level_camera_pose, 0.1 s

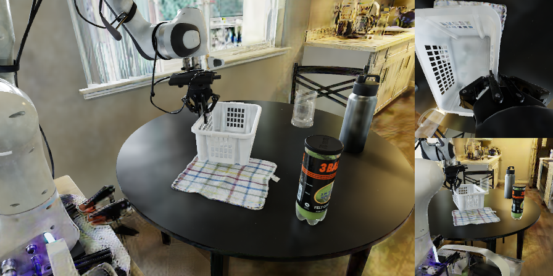R -22 347 823, 9 100 -4, -96 10 27, 13. Camera 490, -1 45 89, 100 2 0
R495587456509600496404510527013

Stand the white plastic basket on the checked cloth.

R492582444509600497404509525000
